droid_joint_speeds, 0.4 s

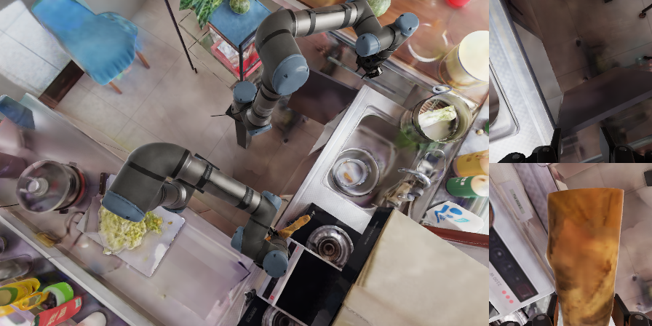R joints -83 -90 -112 -61 100 119, 499 -253 860, 10 18 -98, -92 39 -2, 52. L joints -33 -100 -95 -76 90 167, 410 610 887, 0 0 -100, -94 34 0, 40. Camera 281 -199 1888, -9 13 -99, 83 56 0

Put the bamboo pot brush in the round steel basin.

[0.10, -0.04, 0.07, -0.01, 0.00, 0.10, 0.86, 0.00, 0.00, 0.00, 0.00, 0.00, 0.00, 0.55]
